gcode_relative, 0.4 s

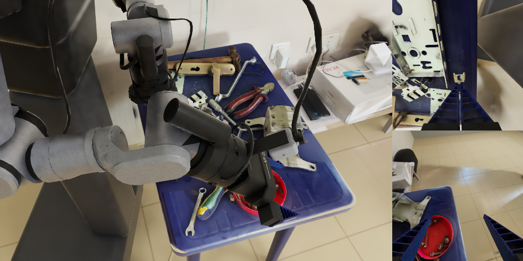R 441 -218 161, 81 12 -58, 15 -99 1, 103. L 131 78 44, -3 10 -99, -97 -23 0, 5. Camera 283 -532 705, -4 64 -77, 100 6 0

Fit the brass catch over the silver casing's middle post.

T2 G91 G1 X43.3 Y-27.3 Z-0.3 A-0.2 B0.3 C0.2 S0.0
